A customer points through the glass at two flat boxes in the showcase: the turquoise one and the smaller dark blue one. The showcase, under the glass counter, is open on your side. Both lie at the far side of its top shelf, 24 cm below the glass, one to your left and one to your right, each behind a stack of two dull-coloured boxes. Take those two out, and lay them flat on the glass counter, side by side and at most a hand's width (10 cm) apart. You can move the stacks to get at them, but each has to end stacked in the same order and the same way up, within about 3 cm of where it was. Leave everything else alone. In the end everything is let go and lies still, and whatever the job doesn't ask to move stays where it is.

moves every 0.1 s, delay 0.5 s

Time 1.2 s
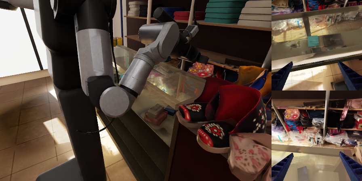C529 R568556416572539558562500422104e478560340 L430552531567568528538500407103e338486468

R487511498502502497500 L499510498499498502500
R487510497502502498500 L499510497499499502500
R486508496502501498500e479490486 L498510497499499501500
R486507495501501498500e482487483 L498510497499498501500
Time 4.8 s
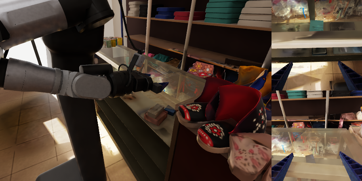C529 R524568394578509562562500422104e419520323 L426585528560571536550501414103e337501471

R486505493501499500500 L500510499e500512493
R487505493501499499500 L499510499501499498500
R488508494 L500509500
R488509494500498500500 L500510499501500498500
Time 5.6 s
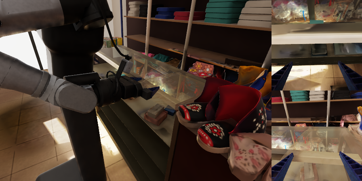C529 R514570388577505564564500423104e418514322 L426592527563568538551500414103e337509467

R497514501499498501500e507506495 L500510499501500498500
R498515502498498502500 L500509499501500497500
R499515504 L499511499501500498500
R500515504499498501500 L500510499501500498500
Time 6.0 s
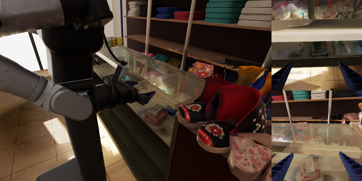C529 R510575387575506566566500425104e419515321 L426595527566564539551501414103e338511466

R501515504498498501500 L501510500501500498500
R501515504498498502500 L500510499501500498500
R500515504 L500510499501500498500
R500515504499499502500 L500510499501500498500
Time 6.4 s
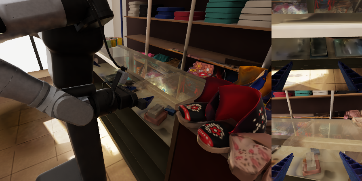C529 R510581387574509567567500426104e421518320 L426599527568562540551500414103e338514466

R500514504498499502500 L500510500501500498500
R501514504 L500510499501501498500
R501515504499498501500 L500510499502501498500
R501515504498498502500 L500510499502500498500
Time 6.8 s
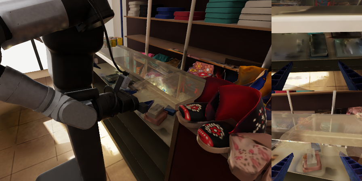C529 R510587388572512569569500428104e423521320 L427603527570559541551500414103e339516467

R500515504498498502500 L500510499501500497500
R500515504 L501510499
R500515504499498502500 L500511499501500498500
R501515504498498502500 L501510499
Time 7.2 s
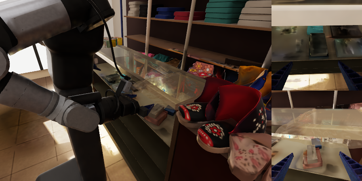C529 R510592390571515569570500429104e425525320 L427606527572555542550501413103e340518469

R501514504 L500510499501500498500
R500514504498499501500 L501509500502500497500
R500515504498499502500 L500510499
R501515504498498502500 L500510499501500498500
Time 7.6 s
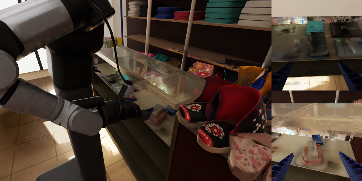C529 R511598391569518570571500430104e427528320 L427610527574552543550500414103e341521471

R501515504 L500510499
R500515504499498501500 L499511499501501498500
R500515504499498502500 L500510499501500497500
R500515504498499502500 L500511499501500498500
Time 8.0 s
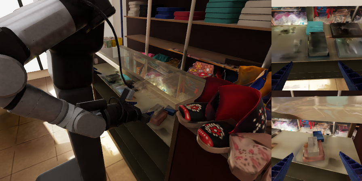C529 R511604392567522571573500431104e430532320 L427614526575549544550500414103e342524472

R500514504498499501500 L501510499501500498500
R500514505498498501500 L501509499501500498500
R501514504 L500509499501500498500
R501514503499499501500 L500509499501500498500
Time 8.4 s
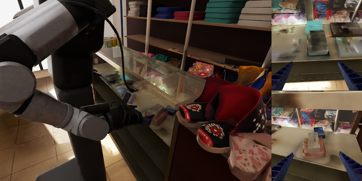C529 R511611393565525572574500433104e433535320 L427618526578545545550500413103e344528473

R500512503499499502500 L500509499501500498500
R500511504 L501508499
R500510503498498501500 L500507499501500498500
R500509503e507504499 L501506499
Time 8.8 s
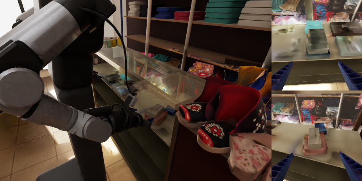C529 R512616395563527572575499434104e435538321 L428621526579542545550500413103e346531474

R500508503 L500507499
R500508503499499501500 L501505500500500499500
R500506502 L500504499
R500505502 L500504499501500499500
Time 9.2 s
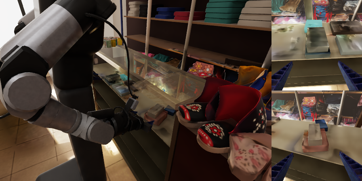C529 R512620395562530573576500435104e437541322 L428623526580539546549500413103e348534474

R500505502 L500504499
R500505502500499501500 L500504499
R500504502 L500503499500500499500
R500503501 L501502500
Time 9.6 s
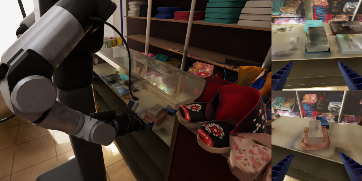C529 R512623396561531573577499436104e439542322 L428625526580538546549500413103e350537474

R500503501 L501503500
R500503502 L501502499
R500503502 L500502499
R499503502499500500500 L500503499500500499500
